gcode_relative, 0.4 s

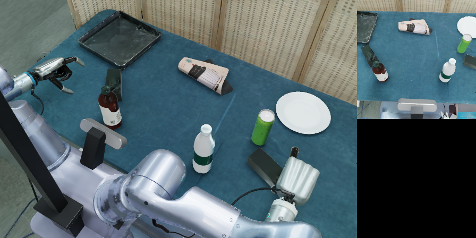R 330 -404 222, 43 63 -65, 85 -3 53, 98, tips -40 76 130, -44 161 132, -49 80 93, -60 80 76, -71 82 58. L 325 375 142, 39 -80 -46, 91 24 34, 99, tips 21 64 142, 33 153 149, 41 67 105, 50 71 82, 65 73 70. Camera -212 -408 1060, 51 33 -80, 54 -84 0

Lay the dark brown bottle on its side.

T2 G91 G1 X-20.0 Y-49.3 Z-31.0 A-24.1 B7.0 C-5.8 S99.0
